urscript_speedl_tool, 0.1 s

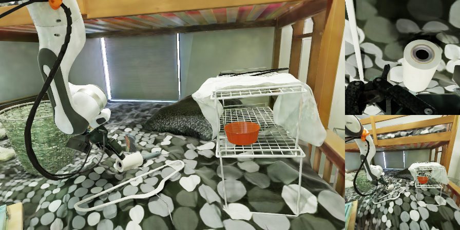R -244 405 795, 41 88 24, -73 15 67, 88. Camera 492, -1 29 96, 100 5 0

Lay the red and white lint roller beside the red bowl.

speedl(in_tool([0.000, 0.000, 0.029, 0.00, 0.00, 0.00]), a=5)
rq_move(0)
